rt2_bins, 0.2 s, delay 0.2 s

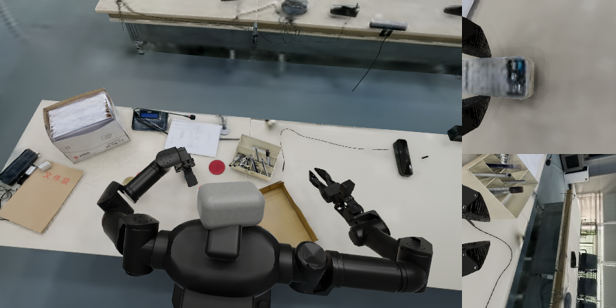R 452 -368 200, 82 48 -31, 50 -87 0, 25. L 478 261 28, 22 13 -97, -50 87 0, 48. Camera -86 -15 1304, 47 3 -88, 10 -99 2

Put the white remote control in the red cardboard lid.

0 128 128 128 128 128 128 185 120 94 152 120 140 108 179
